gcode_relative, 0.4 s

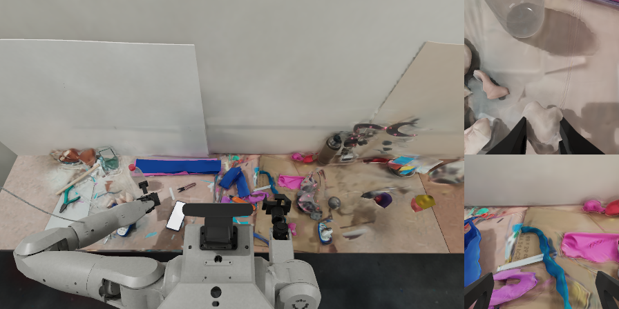R 452 -246 151, 94 -1 -35, -1 -100 -1, 89. L 457 400 69, 46 20 -86, 37 -93 -2, 26. Camera -93 -32 1436, 52 0 -85, 2 -100 1

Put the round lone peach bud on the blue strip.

T2 G91 G1 X51.2 Y-16.1 Z0.8 A0.2 B0.2 C3.4 S21.6
